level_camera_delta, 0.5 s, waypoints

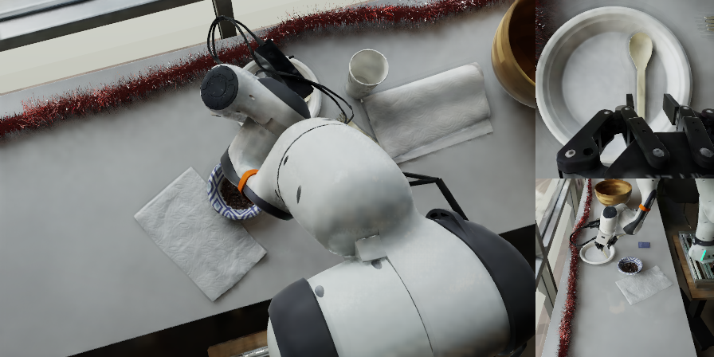R 21 876 318, 29 93 23, 63 0 -77, 42. Camera 928, -1 98 18, 100 1 0

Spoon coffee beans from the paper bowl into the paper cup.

R496545499501500499501
